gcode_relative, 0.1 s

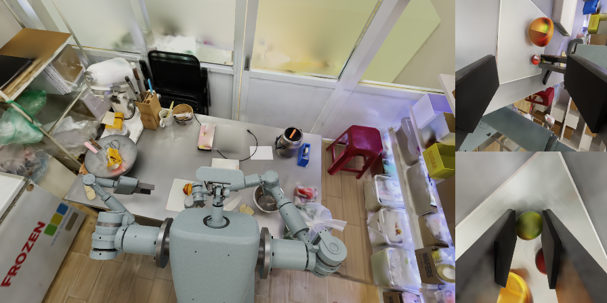R 296 159 24, 1 12 -99, -79 61 6, 22. L 319 411 133, 14 -83 -54, 10 -53 84, 60. Camera -134 -43 1371, 51 3 -86, 9 -100 2

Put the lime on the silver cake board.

T1 G91 G1 X-0.4 Y0.0 Z-0.4 A-0.1 B0.3 C-0.1 S46.3
